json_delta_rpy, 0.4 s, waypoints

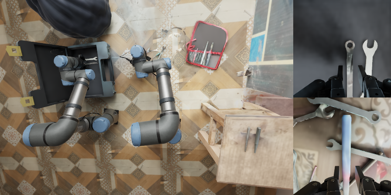R 560 20 49, 1 0 -100, 43 90 0, 26. L 454 500 43, 0 0 -100, 98 20 0, 25. Camera 470 -143 1175, -21 9 -97, 10 -99 -12

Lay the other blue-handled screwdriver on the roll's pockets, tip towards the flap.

{"right": {"position": {"x": -1.2, "y": 0.3, "z": -26.2}, "rotation": {"roll": 0.0, "pitch": 0.1, "yaw": 0.0}}, "left": {"position": {"x": 0.0, "y": 0.0, "z": 0.2}}}
